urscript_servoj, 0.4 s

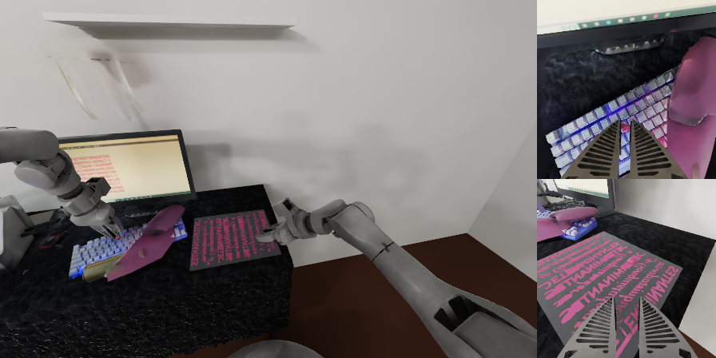R joints -48 -20 -31 -94 7 -49 33, 478 48 19, 46 61 -64, 80 -60 0, 39. L joints -25 67 113 -60 -94 58 -7, 434 555 61, 29 2 -96, 7 -100 0, 15. Base. Camera -118 24 608, 86 0 -51, 0 -100 0
servoj([-0.8344, -0.3408, -0.5381, -1.6342, 0.1196, -0.8467, 0.5830]) # right
rq_move(172) # right
servoj([-0.4292, 1.1627, 1.9667, -1.0530, -1.6361, 1.0059, -0.1284]) # left
rq_move(224) # left
set_base([0.000, 0.000, 0.0000])

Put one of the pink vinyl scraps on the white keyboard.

servoj([-0.8339, -0.3409, -0.5388, -1.6343, 0.1189, -0.8532, 0.5822]) # right
rq_move(171) # right
servoj([-0.4099, 1.1553, 1.9668, -1.0400, -1.6373, 0.9874, -0.1335]) # left
rq_move(226) # left
set_base([0.000, 0.000, 0.0007])
